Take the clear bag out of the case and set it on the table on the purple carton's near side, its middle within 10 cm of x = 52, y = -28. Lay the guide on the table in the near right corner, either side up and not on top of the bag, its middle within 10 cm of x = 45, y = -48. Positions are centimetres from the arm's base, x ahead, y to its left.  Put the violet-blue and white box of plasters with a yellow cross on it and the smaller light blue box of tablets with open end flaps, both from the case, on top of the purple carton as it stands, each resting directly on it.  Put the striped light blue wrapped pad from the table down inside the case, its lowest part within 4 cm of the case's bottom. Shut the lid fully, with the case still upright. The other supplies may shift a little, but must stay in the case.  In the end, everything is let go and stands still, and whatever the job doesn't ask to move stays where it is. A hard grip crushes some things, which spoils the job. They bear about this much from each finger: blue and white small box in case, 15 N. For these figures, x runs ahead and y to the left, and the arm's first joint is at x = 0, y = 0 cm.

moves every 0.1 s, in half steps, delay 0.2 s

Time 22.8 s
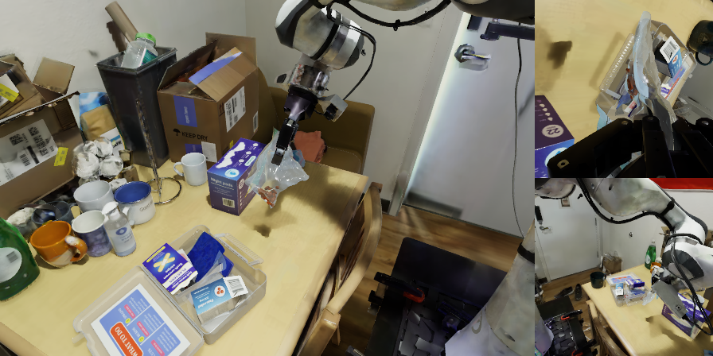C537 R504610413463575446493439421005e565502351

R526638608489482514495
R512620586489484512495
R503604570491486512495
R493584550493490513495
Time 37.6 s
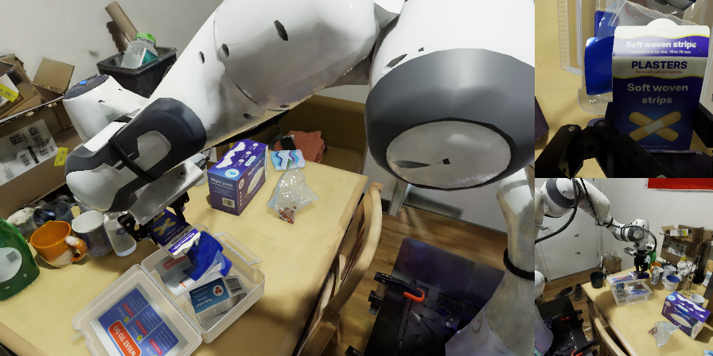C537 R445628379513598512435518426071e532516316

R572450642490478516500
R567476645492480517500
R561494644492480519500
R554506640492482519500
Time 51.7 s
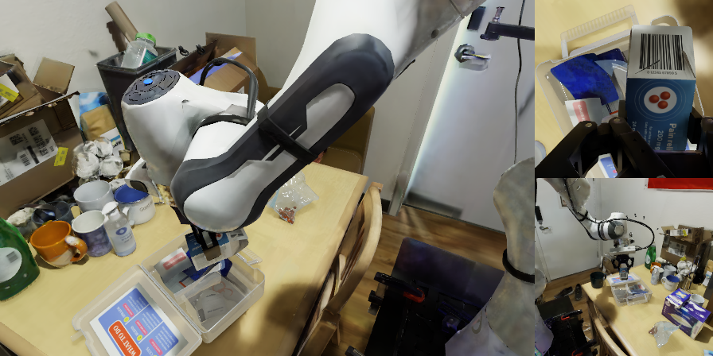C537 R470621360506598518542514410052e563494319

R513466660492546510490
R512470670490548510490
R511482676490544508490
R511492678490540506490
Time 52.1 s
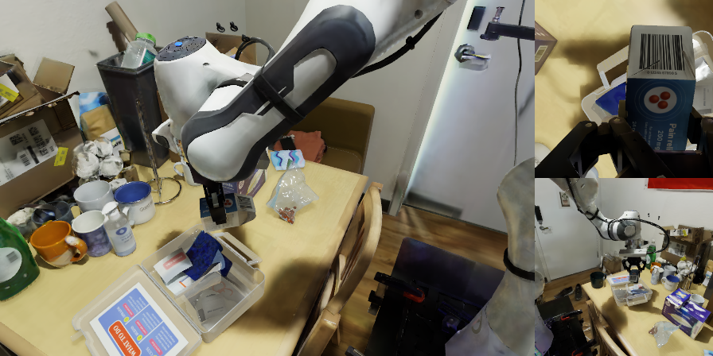C537 R473616381504599515520514403052e563494323

R508502680491536504490
R506510679491534502490
R504514683491532502490
R501516684491530504490
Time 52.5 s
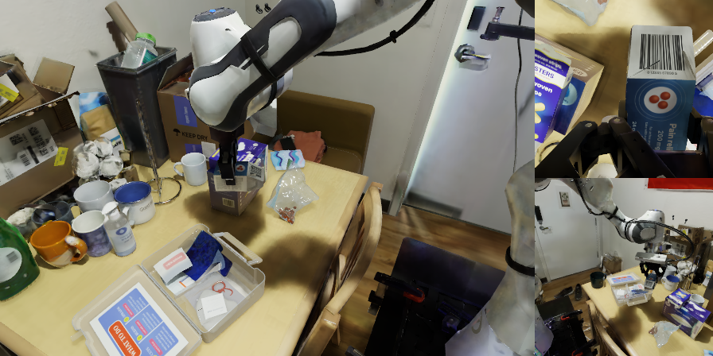C537 R478613407501599511496511401052e558497329

R499518686491530504490
R497518686491528504490
R494520681490528506490
R491522676490526506490
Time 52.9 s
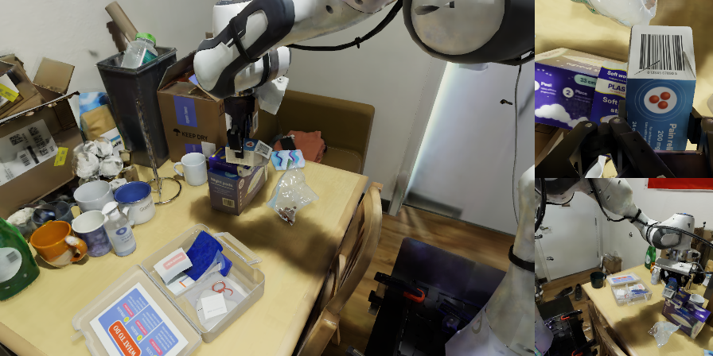C537 R482613435500600509476509403052e549505339

R487536647490520506490
R482550621490514506490
R476568573491508504490
R472582537491502504490
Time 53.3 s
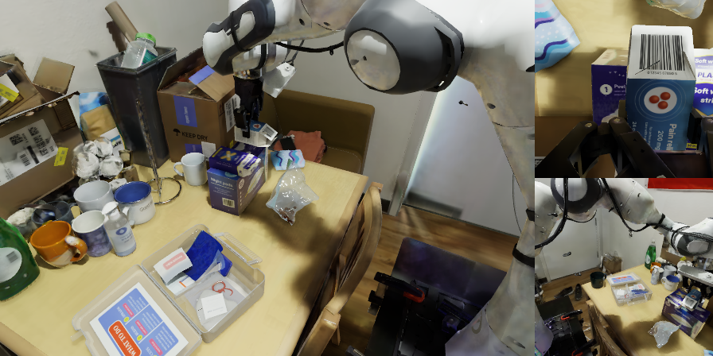C537 R486615460499600508461507408052e542517352

R469574512493498503490
R471560502493496503490
R473536502495498505490
R476518505496498507490
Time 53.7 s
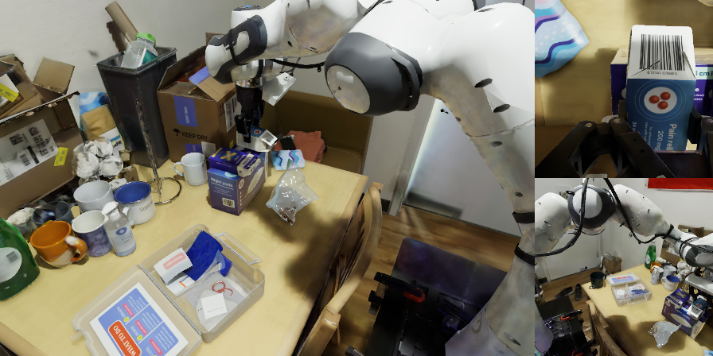C537 R486623466500600506458505410052e540526359

R480510508496498507490
R482508506496498507490
R482508506496498507522
R483510504496498507522
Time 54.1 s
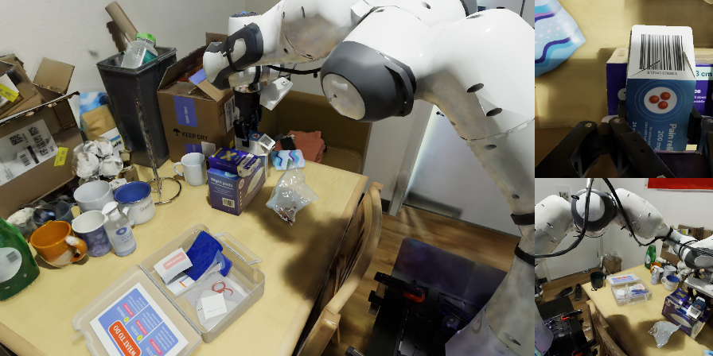C537 R485627466500600506458505409052e538528359

R487510503497498505522
R491508502497498503515
R496506501498496502506
hold
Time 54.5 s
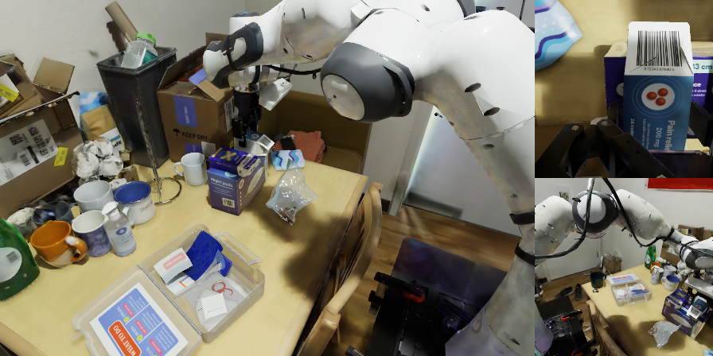C537 R483627466498600505457503410071e539529360

hold
R501498496
R501498494
R503498497
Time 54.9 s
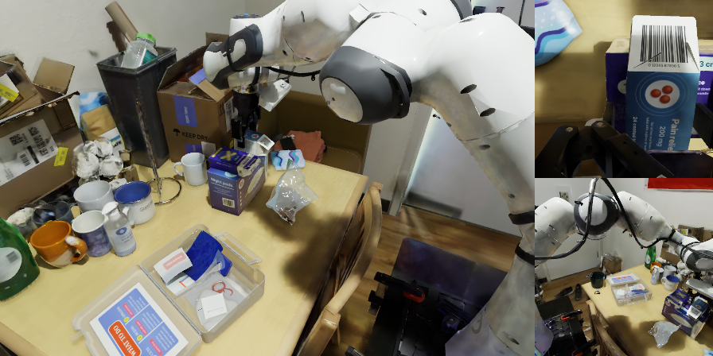C537 R483628467497600505459503409074e539530361

R503498497
hold
hold
hold
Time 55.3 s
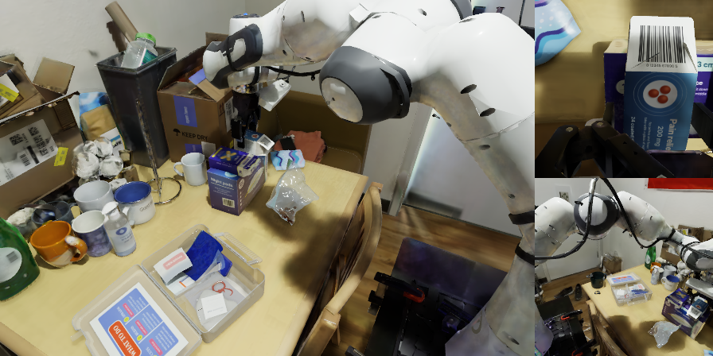C537 R482628467497600504459502409074e539530361

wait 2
R502482500
R502468500
R501436496
R500410490
R487408454500506498460
R476418421503508495460
R459454375504512493460
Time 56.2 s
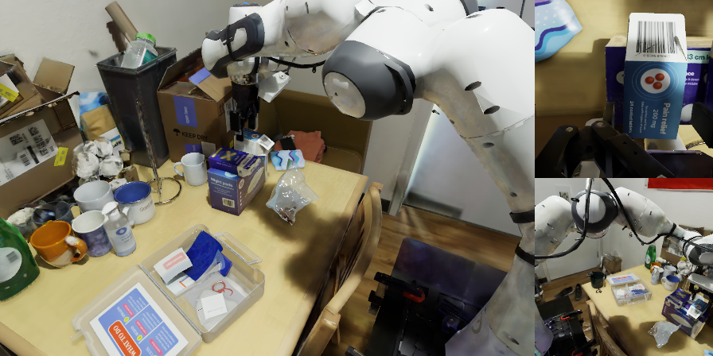C537 R482621466496600503459501409073e539528360

R452486340504516491466
R451508320504520491475
R454516316508520491484
R459516317508520491493
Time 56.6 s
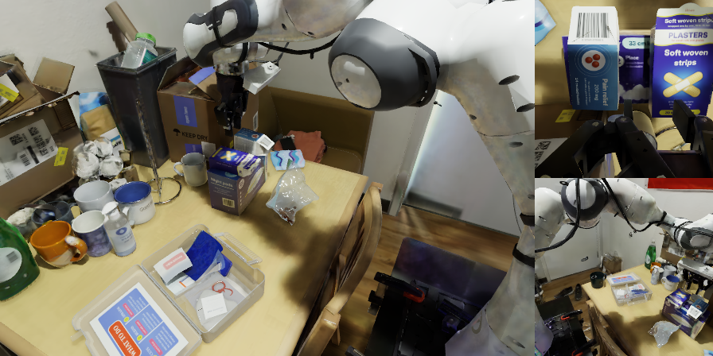C537 R472612451497600503456501410039e539520351

R463514320508520493500
R464512325508522493500
R463510328509522496500
R460510332509522496500
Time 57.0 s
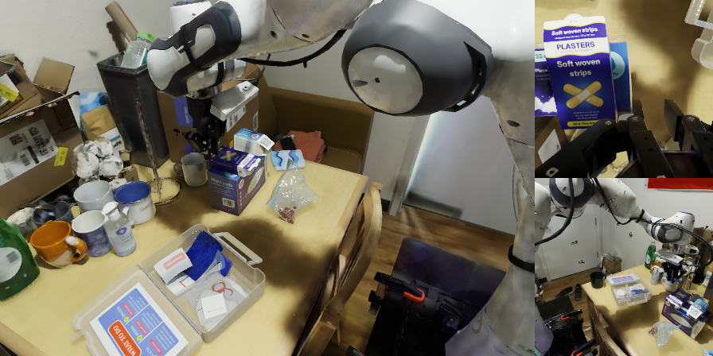C537 R461615424502600504450505413027e537514336

R460510334509520496500
R458508335509520496500
R457508339511520496500
R454510341511520496500
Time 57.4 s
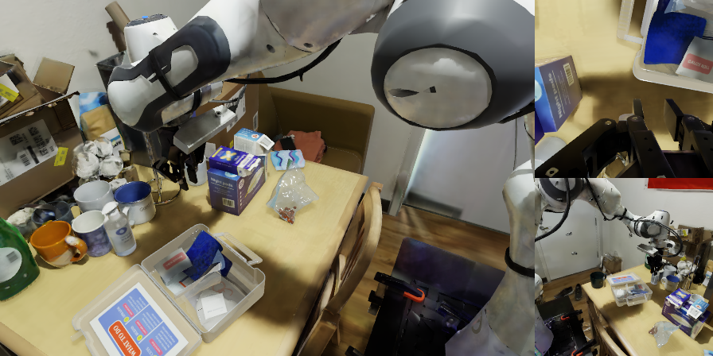C537 R453616400504600505444507417027e537511325

R454510341511520496500
R456520343509520496500
R453532347510518494500
R451552355510516494500
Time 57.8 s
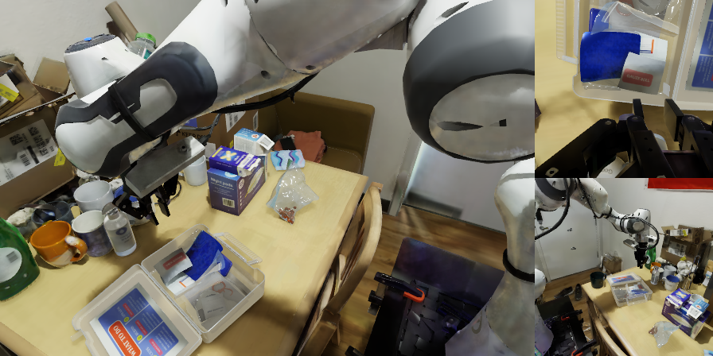C537 R442618371506600507437509423027e537511313

R446568360510516494500
R445590367510514494500
R442606371509512496500
R444620380507510497500
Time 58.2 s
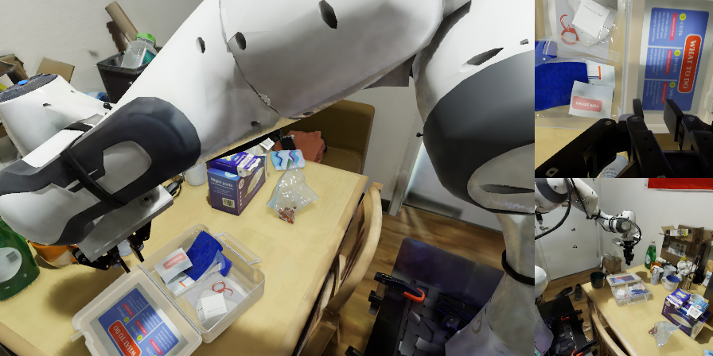C537 R435624346508599508433511426027e535515305

R444630388506508499500
R447622405506508501500
R450612420505506503500
R457586442505506503500
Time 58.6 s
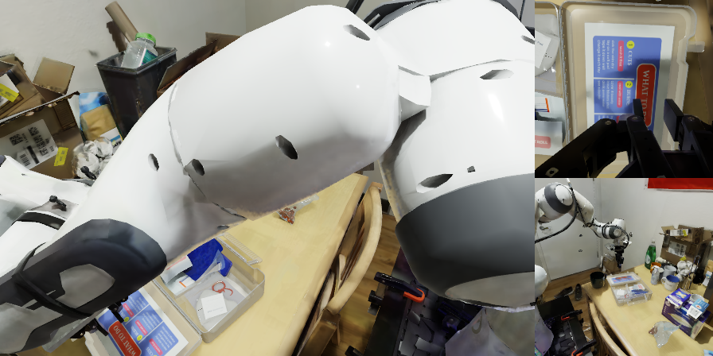C537 R429640326512599508432514428027e528525298

R462564459505506503500
R470538477505506505500
R478520489505506505500
R484508497503506505500
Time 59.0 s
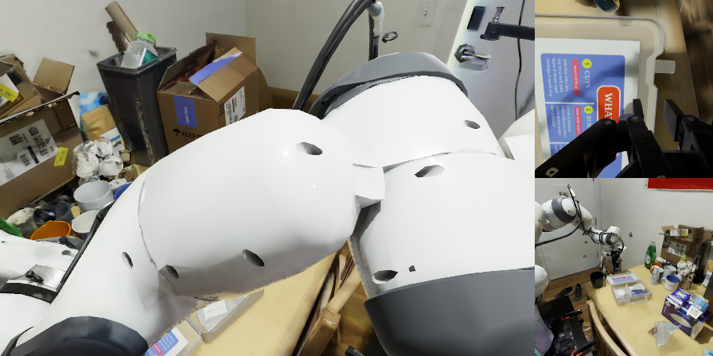C537 R425653317512599509432515428027e523535295

R488504497503506505500
R490504500503506505500
R492506500503506503500
R492506500
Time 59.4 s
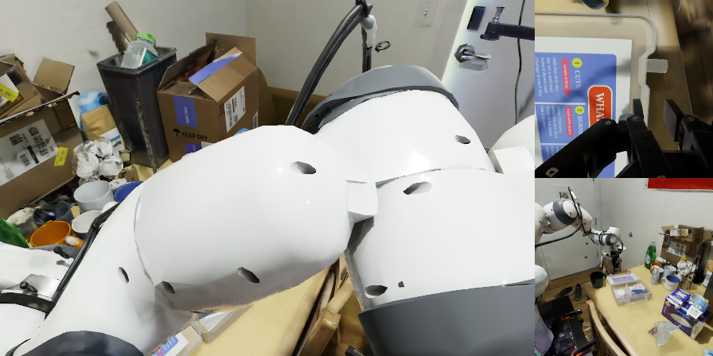C537 R423654316512599509432515428027e523537294

R494506499
R496504501
hold
hold
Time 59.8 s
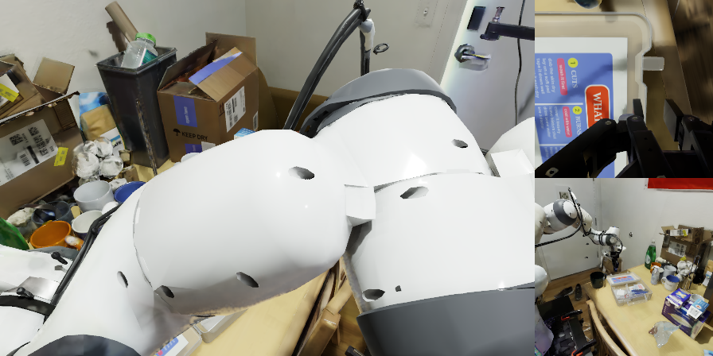C537 R422655316511599510430515430027e522538294

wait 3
R503508503
R505520505
R507534508
R508544510
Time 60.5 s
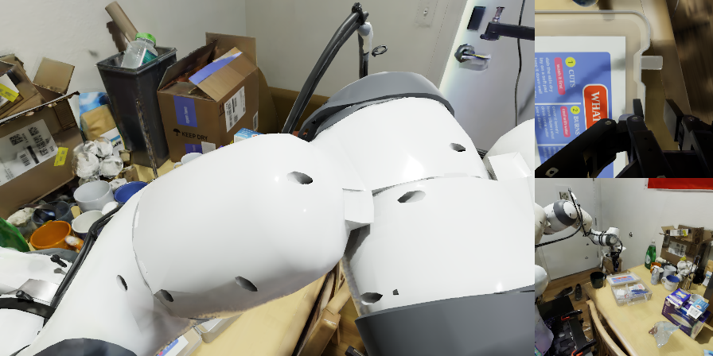C537 R422655316511599510430515430027e522539294

R509546508
R507544506
R506538501
R506534499
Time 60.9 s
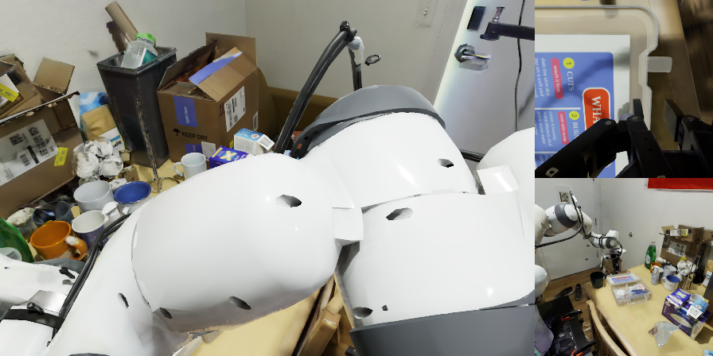C537 R423661318511599512430517430027e521541293

R503522497
R503514497494498501500
R501506494494498501500
R501506494494498501500
